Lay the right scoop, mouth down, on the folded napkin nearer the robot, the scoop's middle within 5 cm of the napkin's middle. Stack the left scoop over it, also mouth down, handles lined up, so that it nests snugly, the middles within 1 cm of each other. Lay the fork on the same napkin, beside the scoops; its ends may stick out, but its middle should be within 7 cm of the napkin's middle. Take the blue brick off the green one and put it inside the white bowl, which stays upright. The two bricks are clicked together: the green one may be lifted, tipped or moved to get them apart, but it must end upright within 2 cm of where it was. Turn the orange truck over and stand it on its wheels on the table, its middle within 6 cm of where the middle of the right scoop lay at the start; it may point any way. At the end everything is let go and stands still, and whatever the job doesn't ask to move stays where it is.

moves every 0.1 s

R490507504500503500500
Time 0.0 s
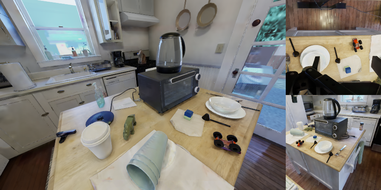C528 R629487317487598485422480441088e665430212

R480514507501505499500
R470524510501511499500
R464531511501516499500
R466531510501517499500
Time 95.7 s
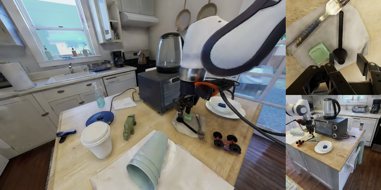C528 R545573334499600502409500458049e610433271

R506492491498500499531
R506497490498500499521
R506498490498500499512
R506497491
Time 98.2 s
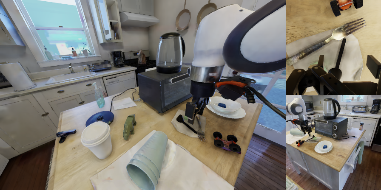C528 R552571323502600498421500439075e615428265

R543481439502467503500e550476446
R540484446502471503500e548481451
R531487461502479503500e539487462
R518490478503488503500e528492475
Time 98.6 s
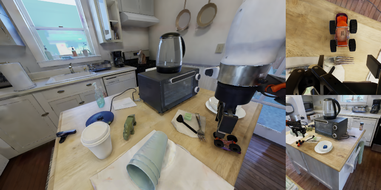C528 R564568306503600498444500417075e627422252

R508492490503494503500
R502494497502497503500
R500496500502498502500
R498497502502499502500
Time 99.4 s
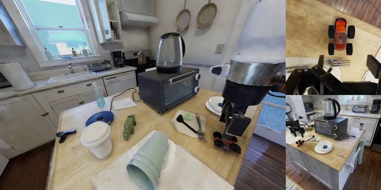C528 R565566304500600500447500415075e630422249

hold
hold
hold
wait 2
R500513501
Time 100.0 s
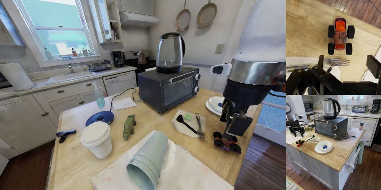C528 R565566304500600500447500415075e630422249

R500522502
R500529502
R499532502
R498530502
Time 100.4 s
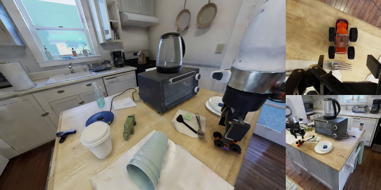C528 R565572304499600501447500415075e627422252

R498527503
R497522503
R497516503
R497514504
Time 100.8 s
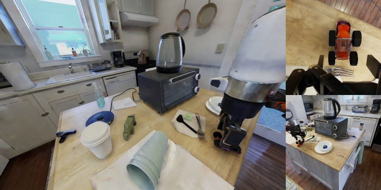C528 R566576303500600500447500415075e623424255

R496514504
R496515504
R496514504
R496513504
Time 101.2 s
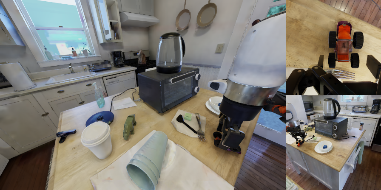C528 R566578303499600501448500415075e622424256

R496511504
R496509504
R496508504
R496507504
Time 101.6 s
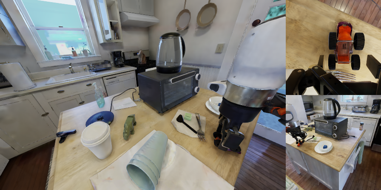C528 R566580303500600500448500415075e621425257

R496506504
R496506504
R497505503
R499503502500500500460
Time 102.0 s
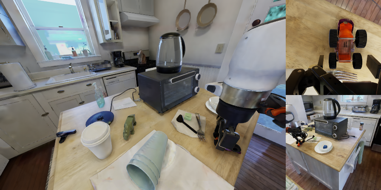C528 R565581304500600500447500415073e619425259

R500501501500500500460
R501499500500500500460
R501498500500500500460
R501498500500500500460
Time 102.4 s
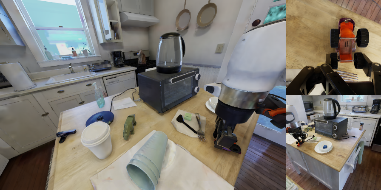C528 R565582304500600500447500415054e618426259

R501498499500500500460
R501498499500500500460
R501498499
R501498499
R501498499
R501498499
R501498499
R501498499
R501498499
R501498499
R501499499
R502499498
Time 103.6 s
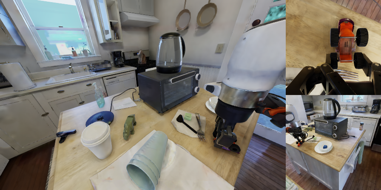C528 R564581305500600500447500415054e618426259

R502500498
R502500498
R501500498
hold
hold
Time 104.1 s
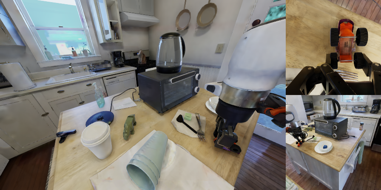C528 R565581304500600500447500415054e619425259

hold
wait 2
R502493499
R503486499
R508470496
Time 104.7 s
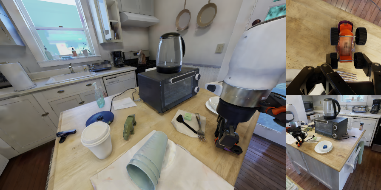C528 R566580304501600499447500415054e621425257

R512456493
R516443502
R520435512
R523443525501499502490
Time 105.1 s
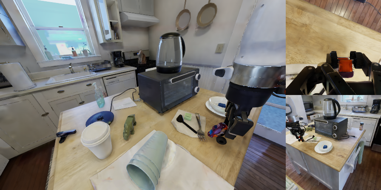C528 R570566305502600499446501416053e632421248

R525454533501498503490
R524466537501498502490
R516479529500497502490
R514484531500497501490
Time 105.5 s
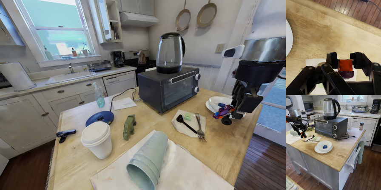C528 R577556313501600500445501416053e641421242

R514486534500497501490
R518485541500497501490
R514488534
R515489536
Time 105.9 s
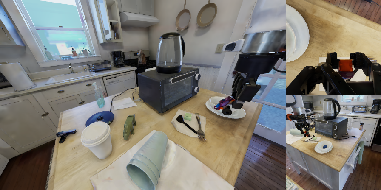C528 R584552322501600500445501416053e642421243

R517490538500497501490
R520490543500497500490
R516493536
R517495538
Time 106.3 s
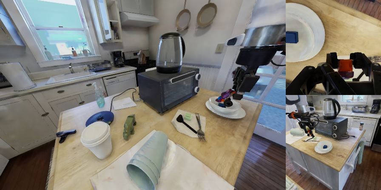C528 R591549330500600501445501416052e643421244

R519497540499497500490
R523497544499497500490
R518499538499497500490
R519499539502497504490
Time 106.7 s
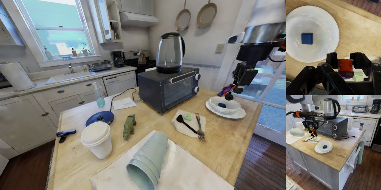C528 R598547339500600501445501416052e643421246

R519500540505496508490
R519500541506496511490
R522500543508496515490
R524501544510496518490
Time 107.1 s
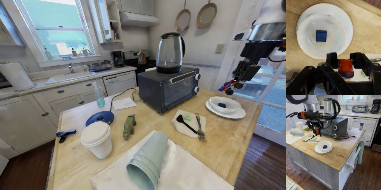C528 R606546348490599505447499415052e644421248

R522502541511496516490
R526503540512497516490
R528504540512497516490
R525504538511497515490
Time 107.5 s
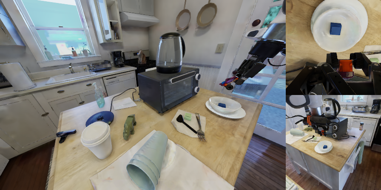C528 R614545356471595513449497414052e647421249

R529505539512497514490
R531504543513497514490
R530504542513497512490
R534506543512497512490
